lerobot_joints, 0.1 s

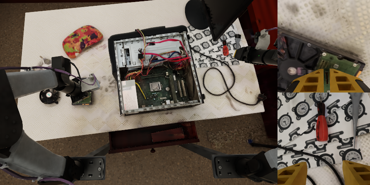R joints -19 128 76 -9 -17 -6, 483 -425 97, 54 12 -83, -9 -97 -20, 39. L joints 8 118 54 -24 7 75, 311 335 45, 4 -13 -99, -92 -40 1, 3. Camera 150 78 706, 24 -1 -97, -1 -100 0
{"right_j1.pos": -19.4, "right_j2.pos": 128.0, "right_j3.pos": 76.2, "right_j4.pos": -8.9, "right_j5.pos": -17.2, "right_j6.pos": -5.8, "right_grip.pos": 42, "left_j1.pos": 8.1, "left_j2.pos": 118.5, "left_j3.pos": 54.1, "left_j4.pos": -24.1, "left_j5.pos": 7.4, "left_j6.pos": 74.7, "left_grip.pos": 3}

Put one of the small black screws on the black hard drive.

{"right_j1.pos": -19.4, "right_j2.pos": 128.0, "right_j3.pos": 76.2, "right_j4.pos": -8.9, "right_j5.pos": -17.2, "right_j6.pos": -5.8, "right_grip.pos": 43, "left_j1.pos": 8.2, "left_j2.pos": 118.2, "left_j3.pos": 54.0, "left_j4.pos": -24.6, "left_j5.pos": 7.3, "left_j6.pos": 74.7, "left_grip.pos": 0}
